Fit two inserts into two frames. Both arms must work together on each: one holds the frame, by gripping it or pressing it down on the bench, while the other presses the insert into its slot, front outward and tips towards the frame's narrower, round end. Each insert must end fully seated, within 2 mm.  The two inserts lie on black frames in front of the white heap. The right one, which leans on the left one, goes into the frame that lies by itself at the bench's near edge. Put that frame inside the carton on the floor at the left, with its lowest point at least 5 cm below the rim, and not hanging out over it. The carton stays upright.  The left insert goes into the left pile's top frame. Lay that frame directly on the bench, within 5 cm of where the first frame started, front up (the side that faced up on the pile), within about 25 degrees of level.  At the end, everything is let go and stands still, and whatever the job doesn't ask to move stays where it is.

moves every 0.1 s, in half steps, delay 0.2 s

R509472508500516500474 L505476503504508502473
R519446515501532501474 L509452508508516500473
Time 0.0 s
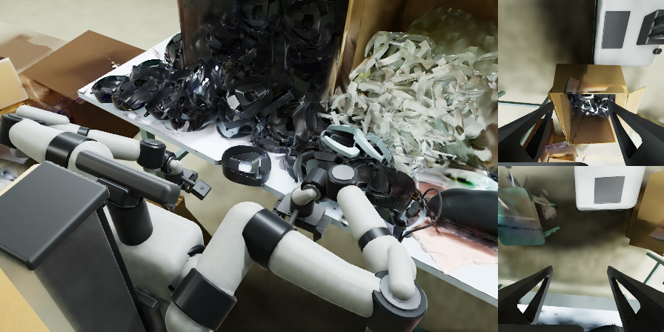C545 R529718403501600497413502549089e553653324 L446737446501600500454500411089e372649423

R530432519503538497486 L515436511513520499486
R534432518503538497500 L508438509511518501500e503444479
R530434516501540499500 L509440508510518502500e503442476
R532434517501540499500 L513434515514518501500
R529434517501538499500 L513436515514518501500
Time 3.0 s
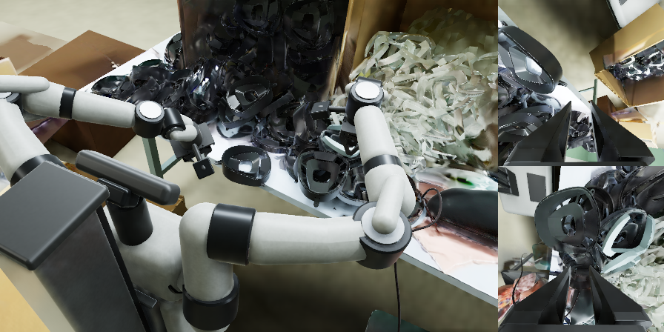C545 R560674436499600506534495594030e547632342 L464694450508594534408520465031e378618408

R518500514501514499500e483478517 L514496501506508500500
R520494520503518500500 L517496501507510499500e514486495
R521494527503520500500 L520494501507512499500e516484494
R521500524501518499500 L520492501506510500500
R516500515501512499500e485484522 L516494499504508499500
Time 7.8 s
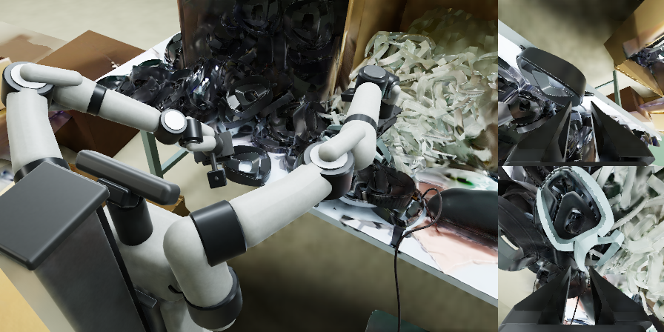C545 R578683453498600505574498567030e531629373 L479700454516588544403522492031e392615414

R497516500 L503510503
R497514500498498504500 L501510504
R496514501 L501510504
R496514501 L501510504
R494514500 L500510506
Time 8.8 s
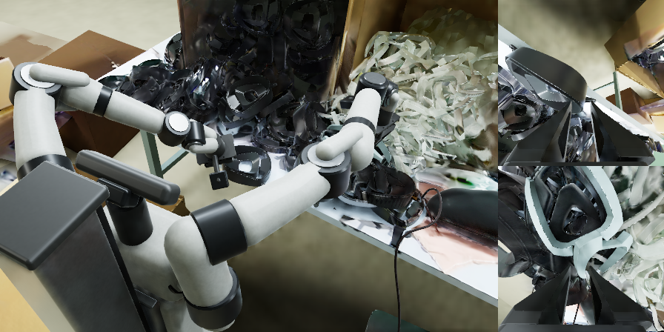C545 R578688453497600503574500567030e531630375 L480704456516589543403522492031e394617417

R491508505 L500508506
R491506502 L498506504
R491506502
R493504501501500501470 L497502503500498500469
R491504502501498501470 L499502501500498500469
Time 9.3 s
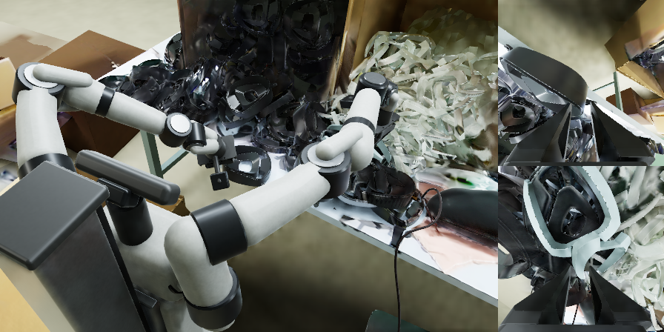C545 R578688453497600504574499567030e531630375 L480705456516589543403522492031e395617417

R494504503499498501485 L499502501500498500484
R501502499499500501487 L499500501500498500489
R500502497499500501487 L499500501500498500489
R497502500500500500487 L499500501500500500489
hold
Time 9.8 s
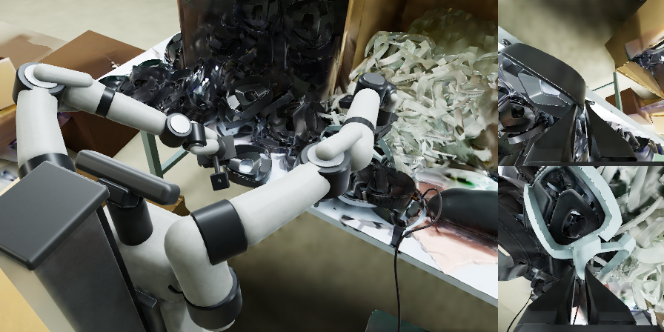C545 R577689454497600505574499568014e531630375 L480706457516589543403522491012e395618418

hold
hold
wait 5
R500500500500500500514
R500500500500500500513
R500500500500500500511
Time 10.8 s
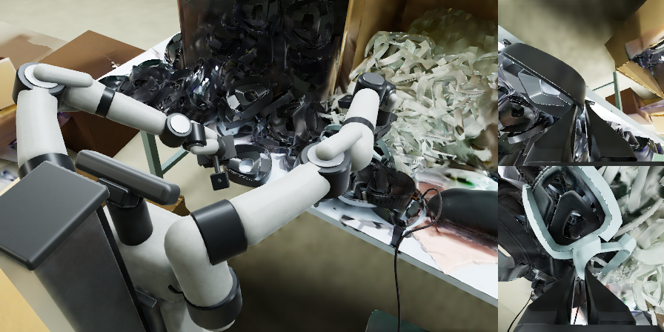C545 R577689454496600505574499568014e531630375 L480706457516589543403522491012e395618418

hold
hold
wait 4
R497502500496496504500
R497504500493494507500
R497508497491492508500
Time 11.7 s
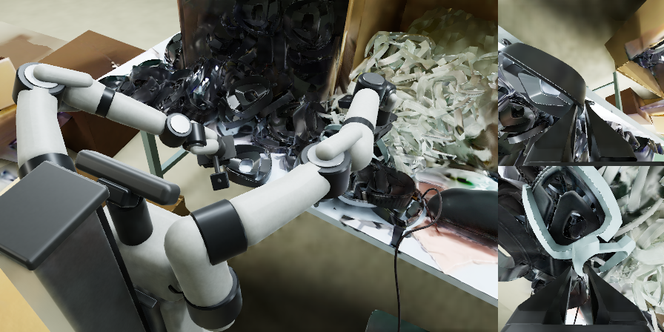C545 R577689454496600504573500568025e530630375 L480706457516589543403522491012e395618418

R493512498491490508500
R496510498493494504500
R499506499e491504514
hold
hold
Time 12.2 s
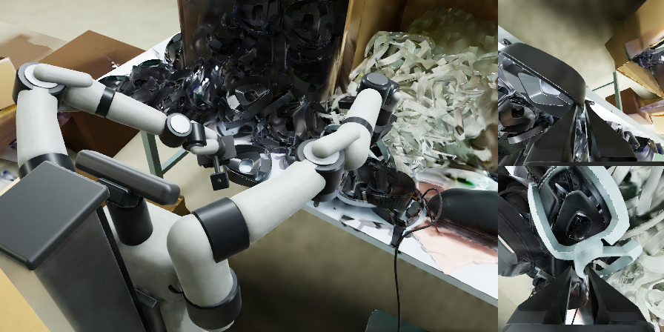C545 R576690454491600499570507571025e529632379 L480706457516589543403522491012e395618418

hold
hold
hold
hold
hold
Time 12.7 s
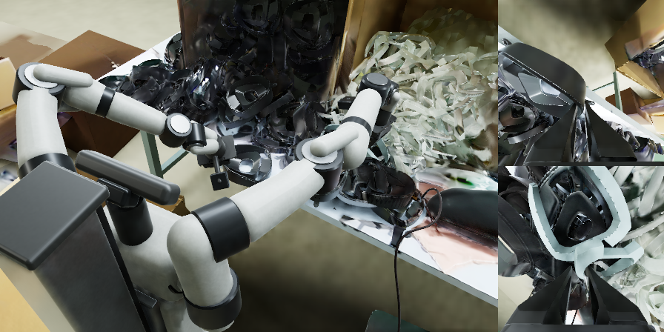C545 R576690454490599499570508571025e528632380 L480706457516589543403522491012e395618418

hold
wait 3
R499504499505500503500
R497506500510500505500
R499504499512504508500
R502502496512506508500
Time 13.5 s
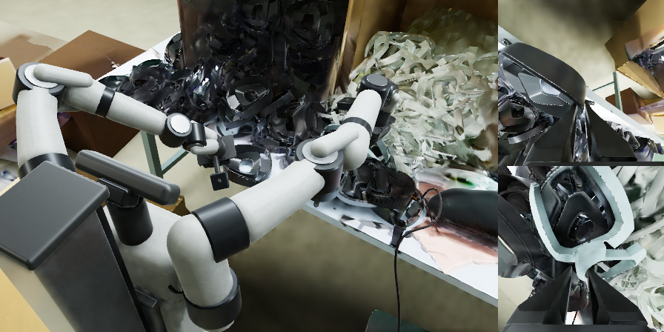C545 R575691454489599500569508572025e529632379 L480706457516589543403522491012e395618418

R501502499508504503500
hold
R500498503501502501475
R497500503501500501475
R499500501501500501489
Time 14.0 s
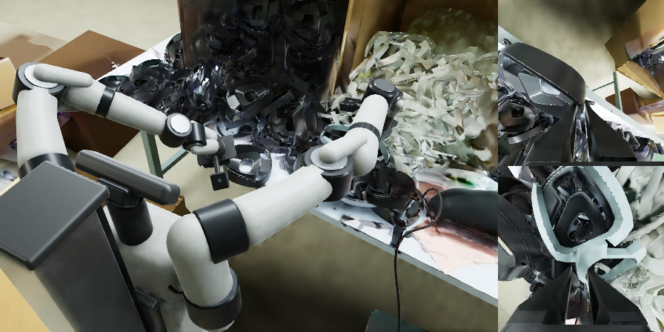C545 R575692453486599506570506571019e532632375 L480706457516589543403522491012e395618418

R499498501501500501490
R499500501501500501490
R499500501500500500490
hold
hold
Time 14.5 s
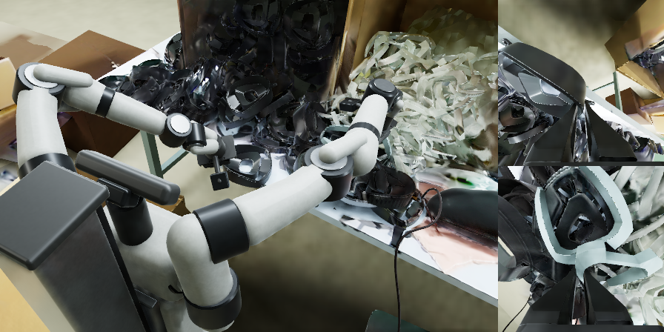C545 R575692453485599506570506571011e532632375 L480706457516589543403522491012e395618418

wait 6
R500488497501492499490 L501498501500502500490
R496476496503484497490 L503496503500506500490
R496468496502480496490 L503494506500508500490
R496466496502482496490 L504492507500508500490
R497480494500488497490 L503494506
R497480494500486497490 L505494509500510500490
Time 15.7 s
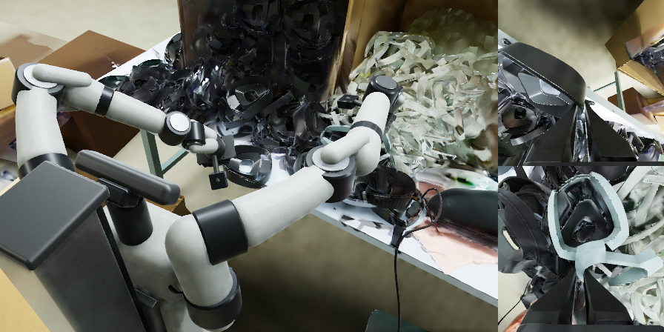C545 R574688453487599506562503578011e532630372 L480706457517589542402521495012e395618417

R495476491500482494490 L508494512500516500490
R493470493500478494490 L508494515500518500490
R493470495502480496490 L508496512500516500490
R489478494502476493490 L510494515500520500490
R483478493502468493490 L513494518501526501490
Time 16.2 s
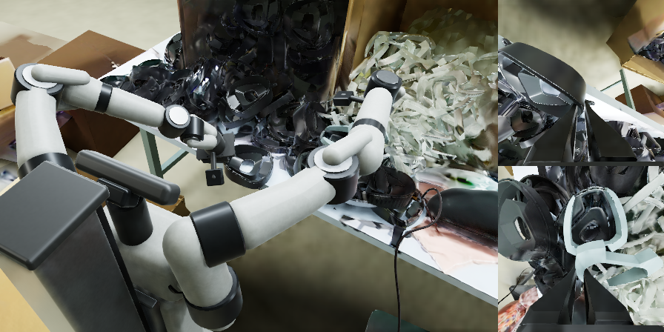C545 R573682452489599506550501586011e533628369 L481706459521590539402520507012e394618418

R487482498503476495490e492484491 L509496516500518500490
R489488497502476493490e492486491 L510496515500520500490
R480488499505468493490 L516496515499530501490
R471488504506462492490 L517496519500532503490
R474492501505464490490 L517498517500532503490
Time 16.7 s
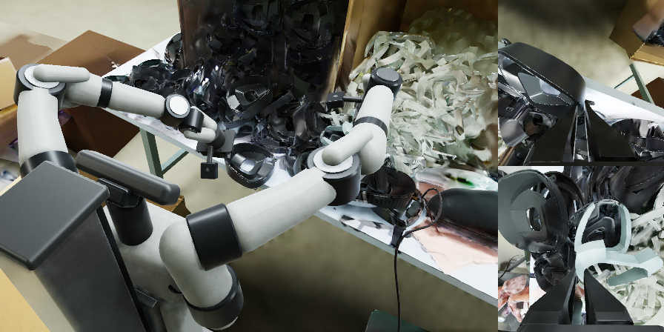C545 R569679451493600505528497596011e533625366 L483705463527590534405519526011e395619419

R487496498502478493490 L514500506499522501490
R486498496500478494490 L514498509497520500490
R480498499503470492490 L515496511499528501490
R482498500502476493490 L512498511500520500490
R483496499502476493490 L515500508500520500490
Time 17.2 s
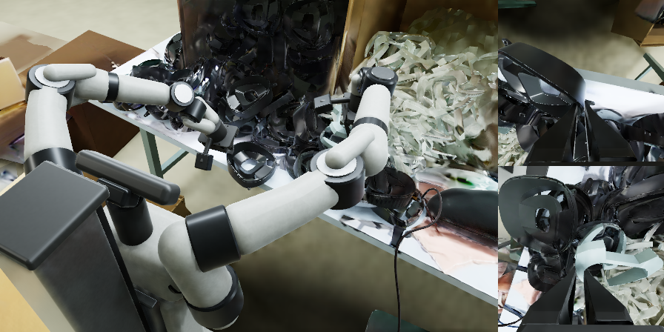C545 R562677452497600507501493600011e533624363 L485705467532591526414517548011e398621422

R480496499503468492490 L516498509499528501490
R482496500503476495490 L514496509499520501490
R482498500503476495490e490490501 L514498509499520501490
R479496500503470492490e492490500 L516500509499528501490
R481492503503478495490 L515498511500520500490
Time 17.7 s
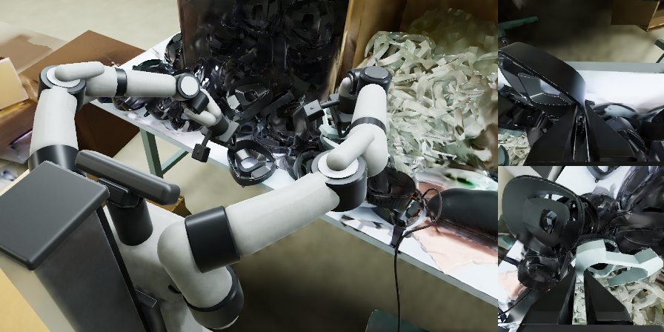C545 R557678452500600509478491597011e534623362 L487705471535592519424516563011e403624426

R478492506503476495490 L514500506499520501490
R474496501503468492490 L516498509497528503490
R480496502503476495490 L515496511499520501490
R479494503503474495490 L515500505497520500490
R476494503503468492490 L514500509499528501490
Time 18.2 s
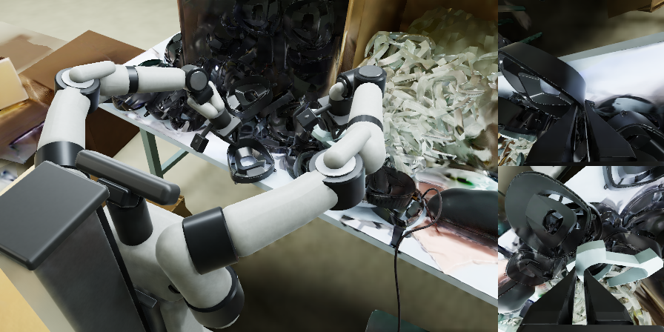C545 R552678452503599511456492589011e533622362 L489704475536593511439515578011e408627429

R480496502503476495490 L514498509500520500490
R477498502503476495490 L511506501497510500490e503524516
R474498501505468493490 L509508498497508500490e499526517
R479496503503476495490 L504510499
R481498503503476495490 L502506493
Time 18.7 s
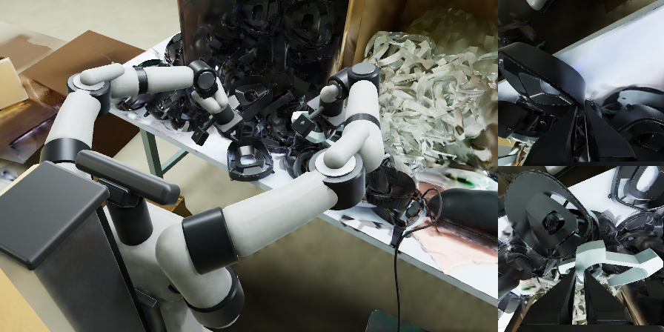C545 R547678452505599514436492577011e533622362 L491704478537593505451515586011e412632432

R476502503502466493490 L503502495
R476500503502476496490 L503502495
R477506502502478496490 L502502496e491516508
R474508501502470493490 L502502496e490518509
R479508500502474496490
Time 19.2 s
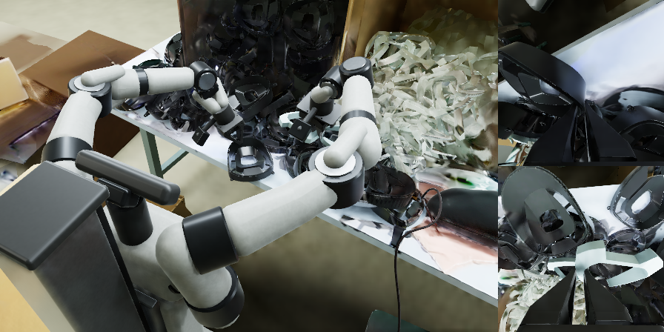C545 R542676453507598519421494561011e532622362 L491705477537593504453516587011e412633433

R477508502500478497490 L496500504
R474512501502476496490
R469512504503472497490
R470514503503472497490
R476516500502474496490 Le491516508
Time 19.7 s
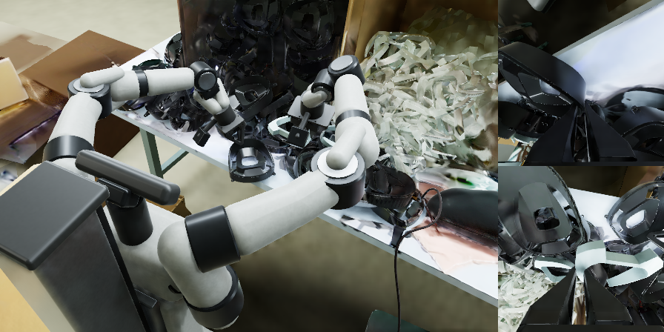C545 R536678453506597522409496541011e533623363 L492705477537593503453516587011e411635434

R473520500500474497490 Le491516508
R486512499500484497490
R484514501500484497490
R477514502501478499490
R473518500501474499490
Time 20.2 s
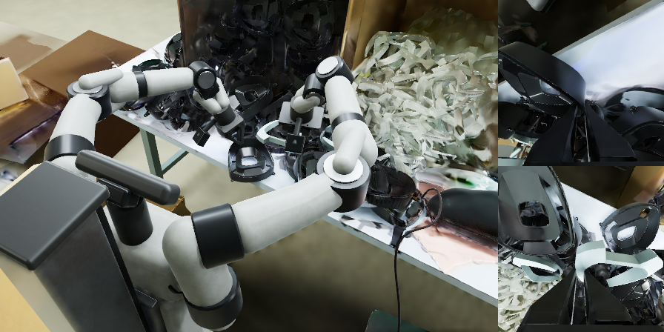C545 R530681454505597525403499523011e536627364 L492705477537593503453516587011e410637435

R485516498500484497490
R485516498500484497490
R480514502502478496490
R474520501500474497490 Le494514505
R485518498499484499490 Le493514507
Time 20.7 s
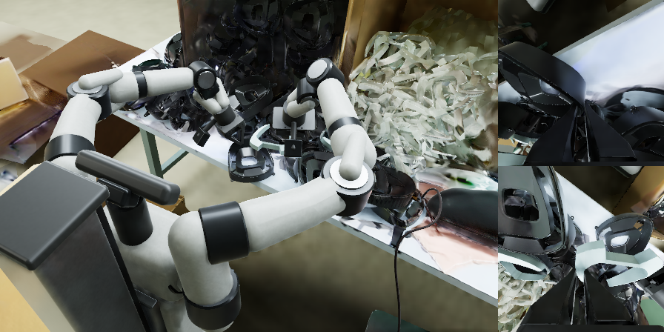C545 R525684455503596528400501505011e538631366 L491705477537593503453516587011e410637435

R479516500500482500490
R477514502503476497490
R472520501502474496490
R479520497499484499490e502514509
R480516502499482499490e500514508
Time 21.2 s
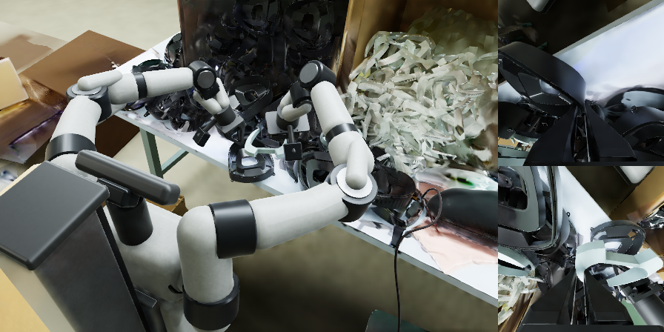C545 R521687456500595530401504487011e541638368 L492705477537593503453516587011e409639436

R480510505503478495490
R470512505503474497490
R477518499500482500490
R483518505499490499490
R484512509500490494490e492500512
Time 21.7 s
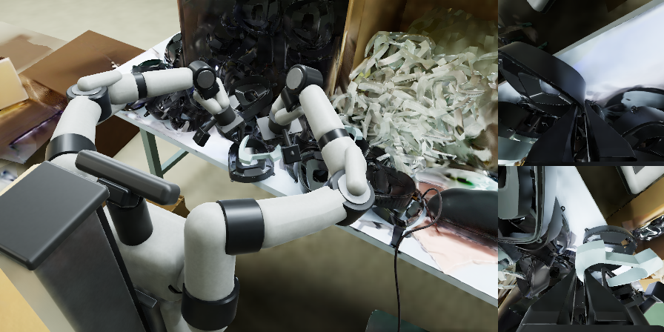C545 R515690456497595532405507470011e541645372 L492705477537593503453516587011e409639436

R479508513500488494490e491500514 Le496510504
R479506513502490496490 Le496510504
R481504512503492497490
R487504509502494496490
R491508508e490482504
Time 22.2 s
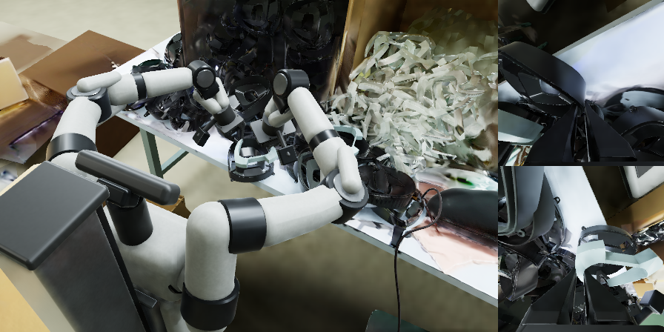C545 R512692459497595532408510463011e540648375 L491705477537593504453516587011e408640436

R492506509e489470502
R498500513502502496490
R501494516503502495490
R494498511
R491504508e487474501
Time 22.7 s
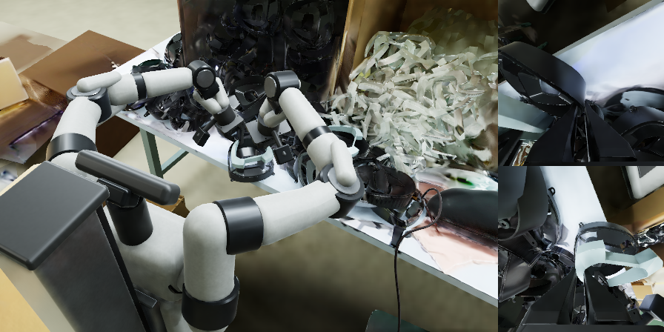C545 R510694461499595532409512461011e538645376 L491705477537593504453516587011e408640436

R498506510502500496490e486466499
R501496510
R501490513
R500502508
R498506504e487472498
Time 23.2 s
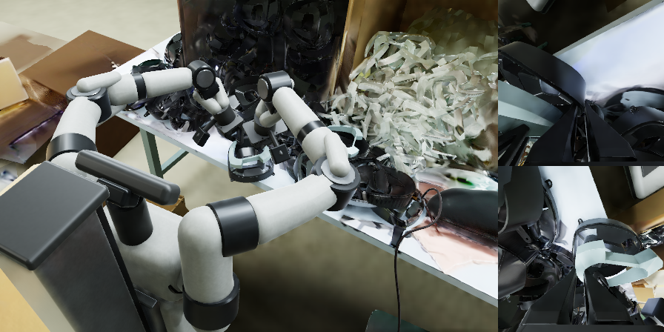C545 R508696463501595532409514461011e535641377 L491705477537593504453516587011e408640436

R500508503e486466494
R504502502
R504498507
R503502503
R503502503e493488498
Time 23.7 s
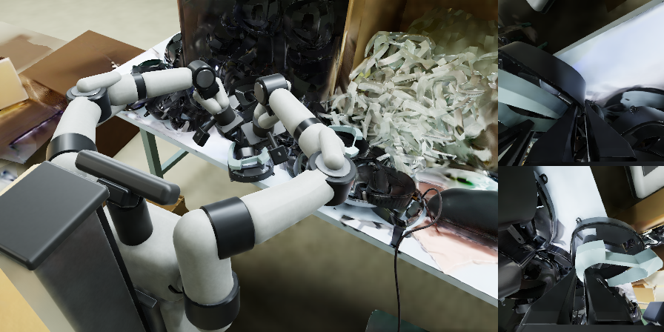C545 R507697463500595532409514460011e534637377 L491705477537593503453516587011e408640436

Re493486498
R504496502
R501496501
R501496501
hold
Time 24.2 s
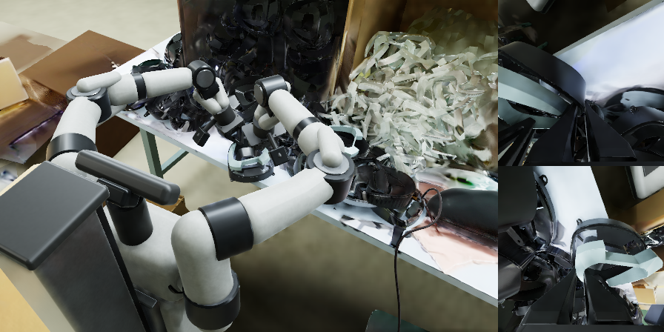C545 R507698463501595532409514460011e533636377 L491705477537593503453516587011e408640436

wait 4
R504502502
R507506502499502499490
R507508502
R507508502
R504510502499502499490e493490501
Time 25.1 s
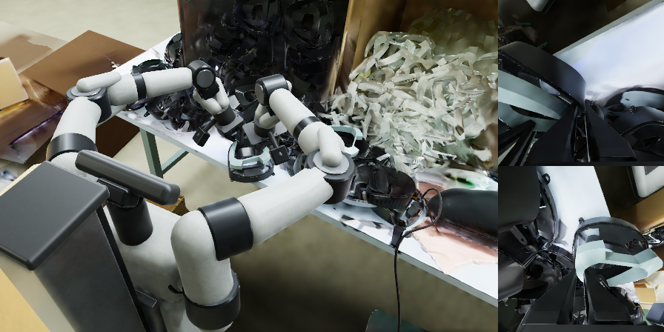C545 R508698464501595533409514461011e533636376 L491705477537593503453516587011e408640436

R503512500e490488501
R495510497
R490504501
R492508500
R492510500
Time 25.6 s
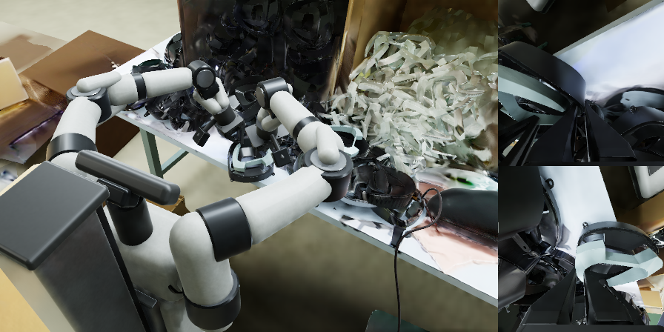C545 R510700464503595532408516463011e532635377 L491705477537593503453516587011e408640436

R492512500
R493514498
R495516497
R495516497e496496501
R493514498e496496501
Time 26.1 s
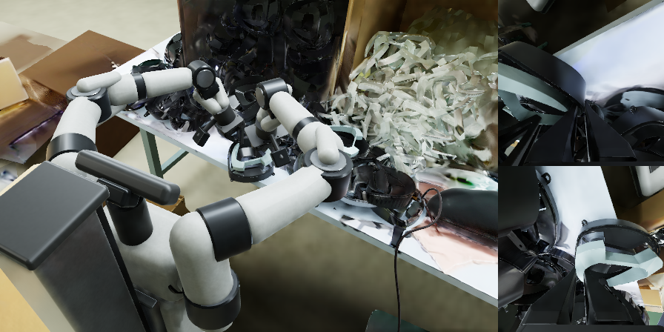C545 R510701465503594533408515463011e532635377 L491705477537593503453516587011e408640436

R492512497
R495510497
R500510497498498504490
R504508499
R506506500
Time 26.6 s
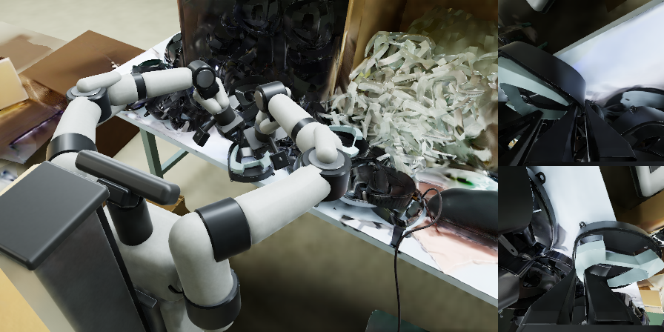C545 R509703464502594533409515462011e532635377 L491705477537593503453516587011e408640436

R504510499497500505490
R504514499497502511490
R504514499496502514490
R504512499497500508490
R503508503498500504490
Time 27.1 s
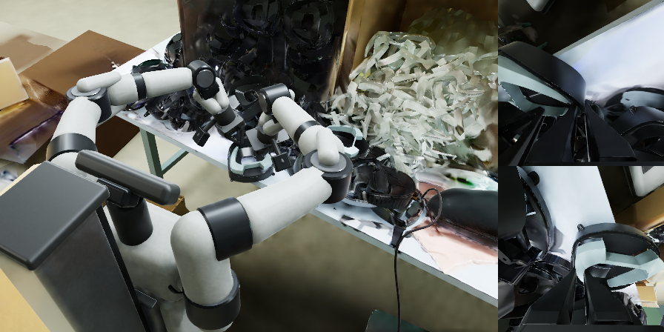C545 R509704464496595531408508462011e532636377 L491705477537593503453516587011e408640436

R501510504498500504490
R501508504
R501508507
R501508504
R501506501
